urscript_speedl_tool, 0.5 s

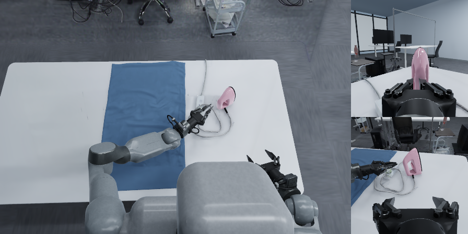R 378 1084 271, -24 58 78, 96 2 28, 89. L 207 1188 546, 73 9 68, 68 0 -73, 16. Camera 1287, 2 93 38, 100 -2 0

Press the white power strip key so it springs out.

speedl(in_tool([0.000, 0.000, 0.000, 0.00, 0.00, 0.00]), a=5) # right
rq_move(0) # right
speedl(in_tool([-0.044, -0.103, -0.064, 0.23, -1.22, -0.12]), a=5) # left
rq_move(255) # left
